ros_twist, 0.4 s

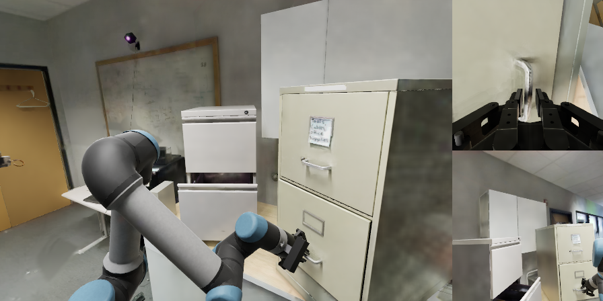R 469 -421 227, 68 -34 -65, -58 29 -76, 19. Camera -200 -565 749, 82 52 -24, 53 -85 -4

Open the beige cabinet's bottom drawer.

twist: {linear: {x: 0.003, y: 0.000, z: 0.006}, angular: {x: 0.00, y: -0.01, z: -0.01}}
gripper: {position: 0.000}
